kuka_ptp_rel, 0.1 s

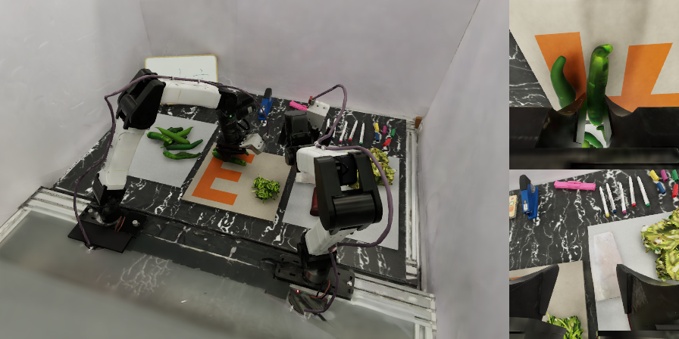R joints 27 73 36 11 28 21, 360 -195 142, 93 -5 -37, -11 -98 -14, 88. L joints -37 124 96 -58 8 55, 331 56 27, -1 -17 -99, -100 4 0, 19. Camera -427 -285 829, 66 21 -72, 30 -95 -1

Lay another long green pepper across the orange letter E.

L: PTP_REL {A1 0.11, A2 0.31, A3 0.43, A4 -0.65, A5 0.00, A6 0.10}
L: GRIP(31.2)
